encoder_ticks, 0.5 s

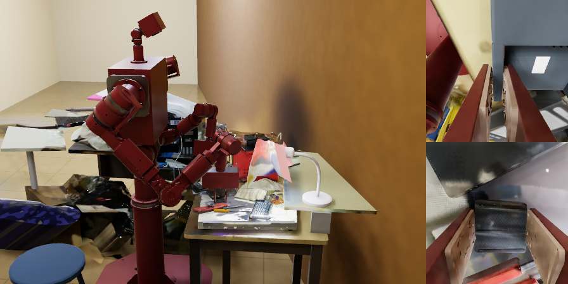R joints 136 -83 -120 -88 42 118 -54, 343 -165 58, -1 18 -98, 100 7 0, 34. L joints 74 106 -57 -105 -13 120 -121, 254 157 34, -6 -29 -96, 98 -21 0, 6. Camera 476 -1777 890, -9 93 -34, 99 10 0
3596,1108,688,1048,2521,3388,1438,34,2893,3256,1399,850,1903,3409,672,6

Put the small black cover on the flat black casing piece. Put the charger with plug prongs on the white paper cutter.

3613,1103,705,1025,2531,3430,1452,0,2897,3237,1445,775,1866,3456,601,0
